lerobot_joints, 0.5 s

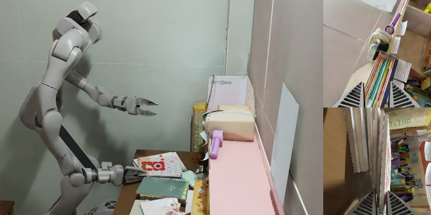R joints -73 -25 -46 -59 -65 -7 -58, 285 -82 45, 89 43 -16, 18 -1 98, 16. L joints 108 15 0 -120 71 -29 26, 323 74 338, 87 -49 6, -14 -36 -92, 42. Camera 543 -1768 1023, -9 93 -34, 100 10 0
{"right_j1.pos": -73.0, "right_j2.pos": -25.0, "right_j3.pos": -45.9, "right_j4.pos": -59.3, "right_j5.pos": -65.0, "right_j6.pos": -6.8, "right_j7.pos": -57.6, "right_grip.pos": 14, "left_j1.pos": 108.5, "left_j2.pos": 14.6, "left_j3.pos": -0.2, "left_j4.pos": -119.9, "left_j5.pos": 70.6, "left_j6.pos": -29.2, "left_j7.pos": 25.7, "left_grip.pos": 35}

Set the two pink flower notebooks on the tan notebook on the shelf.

{"right_j1.pos": -75.4, "right_j2.pos": -27.4, "right_j3.pos": -45.3, "right_j4.pos": -65.5, "right_j5.pos": -65.2, "right_j6.pos": -8.6, "right_j7.pos": -55.6, "right_grip.pos": 0, "left_j1.pos": 108.0, "left_j2.pos": 14.8, "left_j3.pos": 0.4, "left_j4.pos": -119.5, "left_j5.pos": 71.7, "left_j6.pos": -29.1, "left_j7.pos": 26.2, "left_grip.pos": 35}
